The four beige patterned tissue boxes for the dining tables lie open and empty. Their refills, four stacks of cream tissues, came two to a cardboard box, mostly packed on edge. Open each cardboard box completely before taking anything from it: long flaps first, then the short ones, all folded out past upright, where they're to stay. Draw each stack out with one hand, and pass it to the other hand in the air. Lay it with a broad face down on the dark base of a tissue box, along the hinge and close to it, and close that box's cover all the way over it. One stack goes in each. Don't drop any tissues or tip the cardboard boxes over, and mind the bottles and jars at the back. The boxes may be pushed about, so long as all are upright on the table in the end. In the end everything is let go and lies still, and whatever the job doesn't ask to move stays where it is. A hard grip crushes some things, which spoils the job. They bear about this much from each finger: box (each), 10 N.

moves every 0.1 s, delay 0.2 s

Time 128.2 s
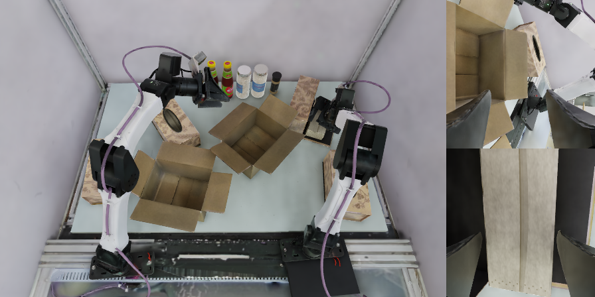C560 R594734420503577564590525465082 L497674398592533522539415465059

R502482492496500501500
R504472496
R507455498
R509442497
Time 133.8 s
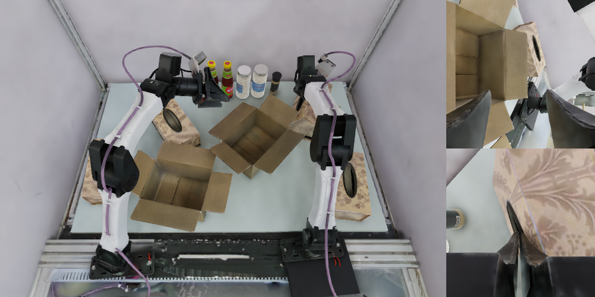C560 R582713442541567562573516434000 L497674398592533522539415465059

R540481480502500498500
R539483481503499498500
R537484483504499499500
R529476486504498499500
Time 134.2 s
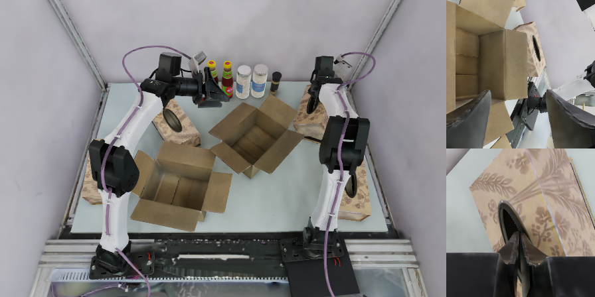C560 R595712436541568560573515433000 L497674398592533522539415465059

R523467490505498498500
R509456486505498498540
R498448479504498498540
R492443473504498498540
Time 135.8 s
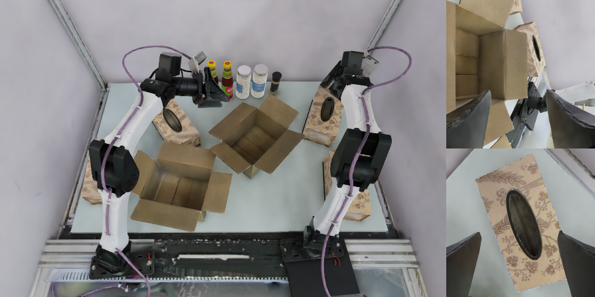C560 R602694424541567562573517434084 L497674398592533522539415465059

R500497500
hold
R501502501
hold
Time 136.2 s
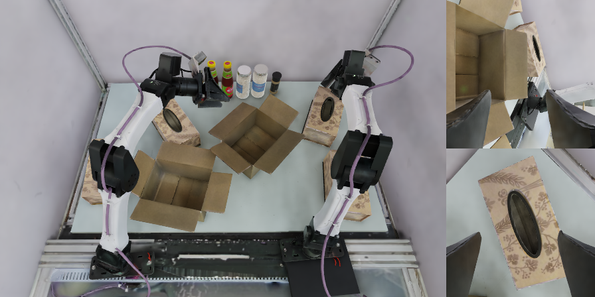C560 R602692423541566563573518434084 L497674398592533522539415465059

hold
hold
R500502501
R500501501
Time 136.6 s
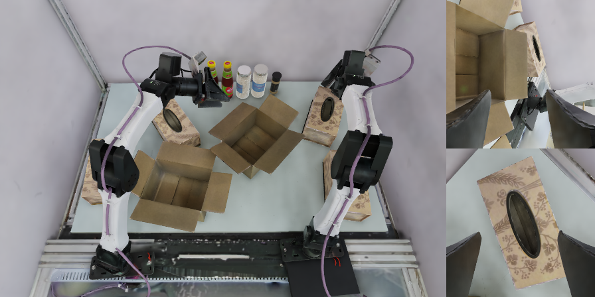C560 R603692423541566563573517434084 L497674398592533522539415465059

R499501502
R500501502
hold
hold
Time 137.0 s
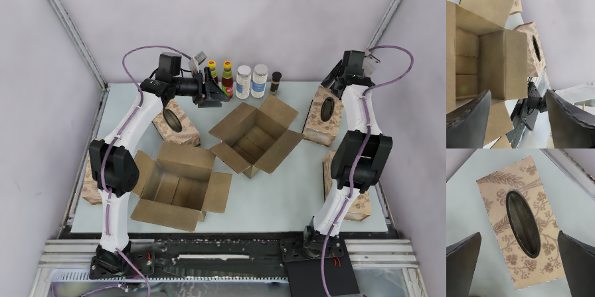C560 R602692423541566563573517434084 L497674398592533522539415465059

hold
hold
hold
hold
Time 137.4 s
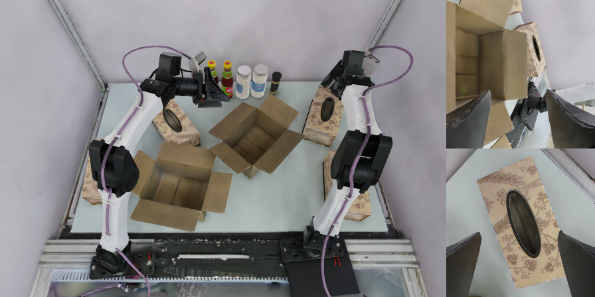C560 R602692423541566563573517434084 L497674398592533522539415465059

hold
hold
hold
hold
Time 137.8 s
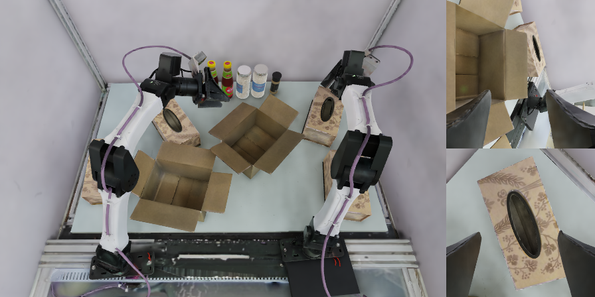C560 R602692424541565563573517434084 L497674398592533522539415465059

done
